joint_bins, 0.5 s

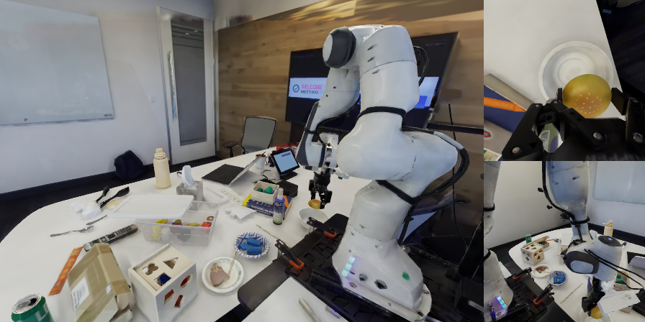R joints -36 25 -8 -146 16 170 -122, 293 -318 133, -1 0 -100, -88 47 1, 72. Camera -94 563 658, 68 -65 -34, -68 -73 3

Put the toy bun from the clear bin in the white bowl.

128 128 128 128 128 128 128 93
